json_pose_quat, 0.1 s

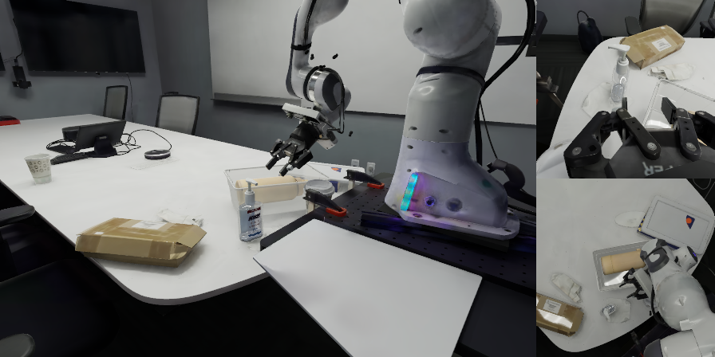R 399 -20 170, 17 78 -60, 98 -13 11, 55. Camera -113 623 431, 61 -72 -33, -76 -64 0
{"arm": {"position": [0.399, -0.020, 0.170], "rotation": [0.255, -0.656, -0.607, -0.369], "gripper": 0.055}}

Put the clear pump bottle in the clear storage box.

{"arm": {"position": [0.392, 0.030, 0.162], "rotation": [0.389, -0.580, -0.612, -0.371]}}
